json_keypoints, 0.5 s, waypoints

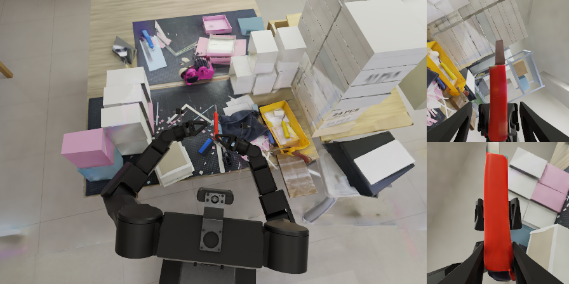R 452 17 269, 26 95 14, 42 2 -91, 31. L 496 79 291, 39 -91 15, -44 -4 90, 55. Camera -84 -2 1266, 45 3 -89, 10 -99 2
{"right": {"points": [421.1, -97.6, 252.2, 441.8, 16.4, 292.6, 463.0, 17.6, 246.3]}, "left": {"points": [449.6, 188.1, 273.7, 479.8, 77.4, 325.0, 512.6, 80.5, 257.5]}}

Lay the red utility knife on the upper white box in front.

{"right": {"points": [420.1, -95.9, 247.5, 444.4, 17.7, 283.3, 460.1, 18.9, 247.7]}, "left": {"points": [463.8, 144.0, 275.5, 494.4, 34.0, 328.6, 526.3, 35.9, 259.2]}}
